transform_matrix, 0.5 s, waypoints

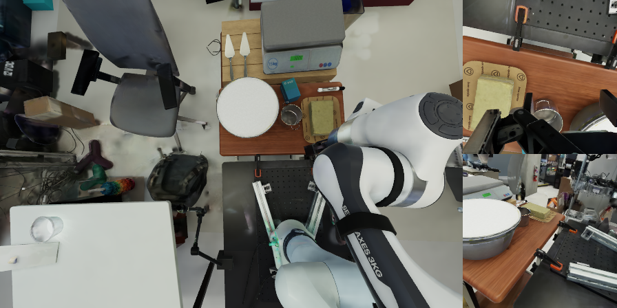R 368 -43 256, -1 6 -100, -27 96 6, 75. Camera 298 204 844, 8 8 -99, 0 -100 -8
matrix: -0.962 -0.274 -0.011 0.368 -0.274 0.960 0.061 -0.043 -0.006 0.062 -0.998 0.256; gripper: 0.075

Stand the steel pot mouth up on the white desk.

matrix: -0.946 -0.325 -0.015 0.465 -0.325 0.945 0.031 -0.045 0.004 0.034 -0.999 0.190; gripper: 0.063
